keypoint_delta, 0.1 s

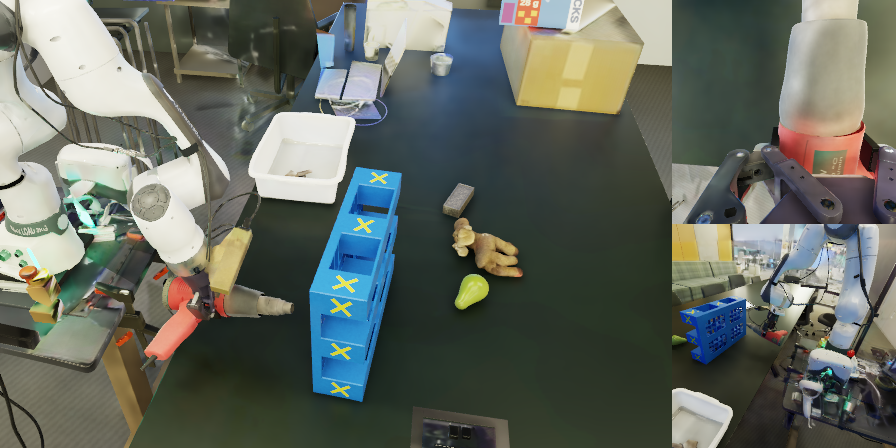R -241 939 881, 20 95 23, -25 28 -93, 71. Camera 1062, 0 64 77, 100 0 0

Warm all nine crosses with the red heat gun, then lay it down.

R535503534461516465490491538
